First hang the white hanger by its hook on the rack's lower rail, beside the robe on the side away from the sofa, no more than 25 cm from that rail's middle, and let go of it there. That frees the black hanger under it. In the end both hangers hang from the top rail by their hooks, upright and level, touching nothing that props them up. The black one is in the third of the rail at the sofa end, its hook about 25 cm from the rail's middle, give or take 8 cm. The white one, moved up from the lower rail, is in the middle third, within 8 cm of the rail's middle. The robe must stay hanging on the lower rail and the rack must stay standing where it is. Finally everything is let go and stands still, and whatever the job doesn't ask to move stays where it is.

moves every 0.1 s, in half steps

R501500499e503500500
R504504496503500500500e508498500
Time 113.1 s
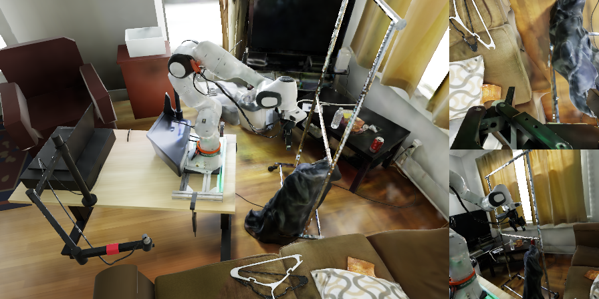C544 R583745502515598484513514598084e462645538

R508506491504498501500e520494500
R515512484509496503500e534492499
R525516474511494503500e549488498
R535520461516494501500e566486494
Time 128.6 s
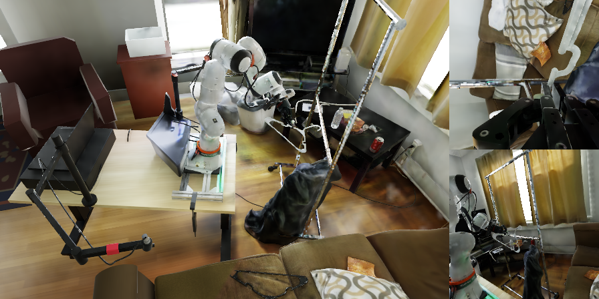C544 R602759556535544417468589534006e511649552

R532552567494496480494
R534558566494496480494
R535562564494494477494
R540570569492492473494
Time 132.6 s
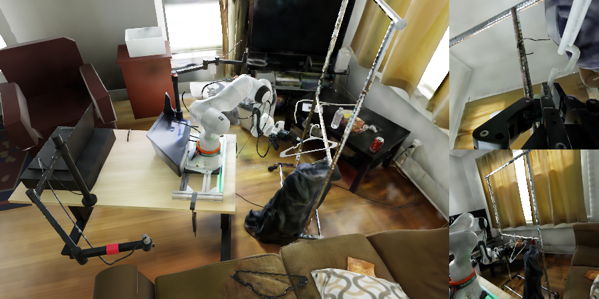C544 R629806578567476430543589511006e543716591

hold
hold
hold
hold
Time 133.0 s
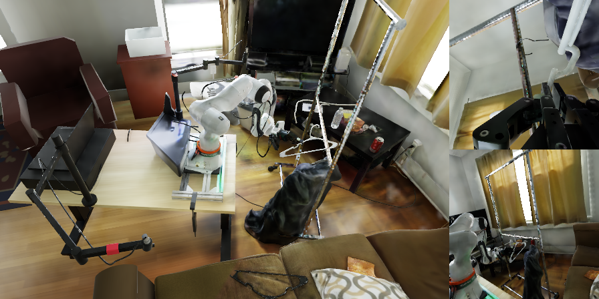C544 R629806578567476430543590511006e543716591

hold
hold
hold
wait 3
R528496508
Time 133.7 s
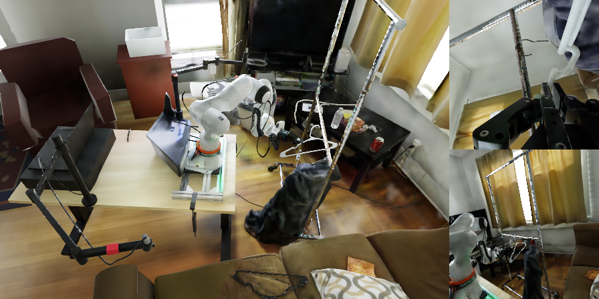C544 R629807578567477430543590511006e543717590

R557496516
R568496518
R585500521497496497494
R585508521494494497494
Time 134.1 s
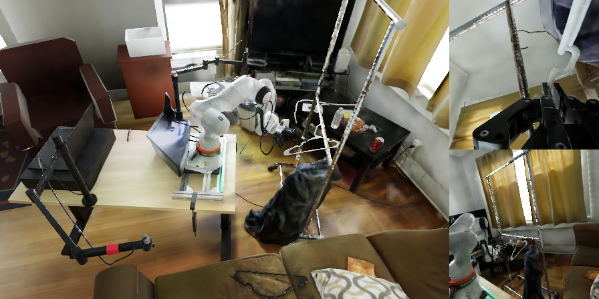C544 R637805580566479428542590513006e544718589

R570514520494494497494
R548530516494494497494
R533540515494496497494
R522546515493494496494
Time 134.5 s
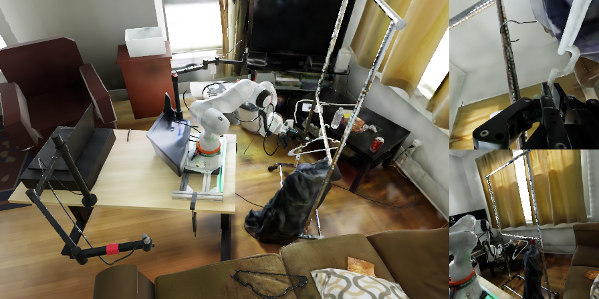C544 R644808581566479428542590513006e545723589

R517536514493494496494
R514532511493494496494
R514526511493494496494
R513522512493494496494
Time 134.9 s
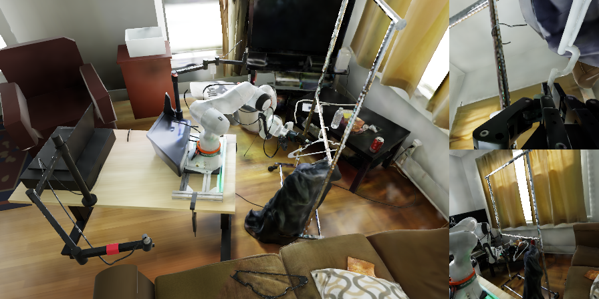C544 R644813581566479428542590513006e545729588

R513520512494494497494
R510520513494494497494
R510522513494494497494
R509516511493494496494
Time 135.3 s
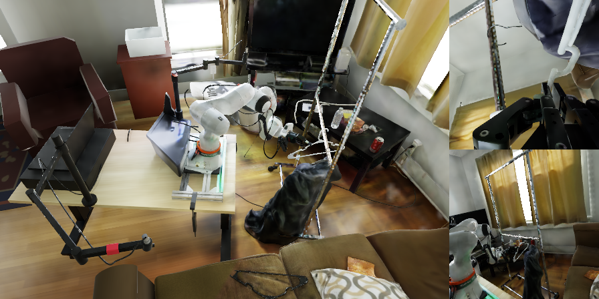C544 R644815581566479428542590513006e545732588

R509512511493494496494
R509506511493494496494
R509502511493494496494
R509500511494494497494
